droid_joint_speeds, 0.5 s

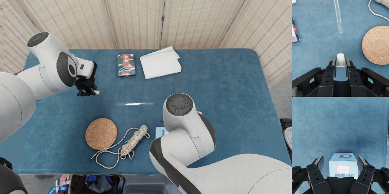R joints 8 -4 13 -154 -9 147 74, 376 -122 121, -1 -11 -99, -100 1 1, 68. L joints -13 14 17 -125 -22 133 71, 547 249 153, -3 -21 -98, -99 11 0, 18. Camera 220 -9 858, 39 2 -92, 4 -100 -1

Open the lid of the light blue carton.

[-0.01, -0.03, -0.01, -0.04, -0.01, 0.00, 0.00, 0.20, 0.00, 0.00, 0.00, 0.00, 0.00, 0.00, 0.00, 1.00]
